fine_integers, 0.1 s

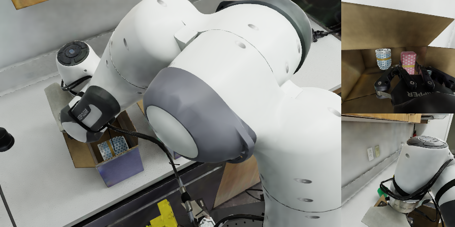R 500 381 314, 24 7 -97, 92 29 25, 44. Camera -76 219 1060, 59 -7 -81, -17 -98 -4
50012,38123,31365,17568,24026,3019,4449

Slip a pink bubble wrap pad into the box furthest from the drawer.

49873,38106,31770,17545,23937,3081,398
